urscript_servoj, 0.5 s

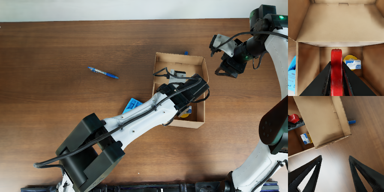R joints -9 116 105 -73 -18 -69, 418 -260 161, 14 29 -95, 88 -48 -2, 66. L joints -53 116 86 -39 -17 -41, 323 -86 92, 43 -8 -90, -14 -99 2, 22. Camera 70 29 791, 35 -2 -94, -2 -100 1
servoj([-0.1598, 2.0295, 1.8291, -1.2754, -0.3140, -1.2066]) # right
rq_move(85) # right
servoj([-0.9180, 2.0298, 1.5027, -0.6893, -0.3018, -0.7170]) # left
rq_move(197) # left

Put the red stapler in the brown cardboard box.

rq_move(84) # right
servoj([-0.9162, 2.1310, 1.4270, -0.5543, -0.3007, -0.7195]) # left
rq_move(237) # left
